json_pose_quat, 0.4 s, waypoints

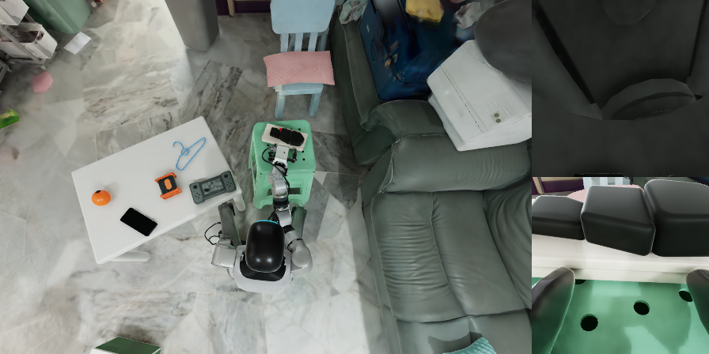R 476 -45 618, 94 -18 -30, -17 -98 5, 78. L 140 211 149, 33 5 -94, 6 -100 -4, 78. Camera 1 0 1549, 34 3 -94, 11 -99 1
{"right": {"position": [0.476, -0.045, 0.618], "rotation": [0.070, 0.805, -0.054, 0.587], "gripper": 0.078}, "left": {"position": [0.140, 0.211, 0.149], "rotation": [0.023, -0.985, -0.025, -0.166], "gripper": 0.078}}

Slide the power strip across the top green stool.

{"right": {"position": [0.502, -0.059, 0.619], "rotation": [0.033, 0.809, -0.020, 0.587]}}
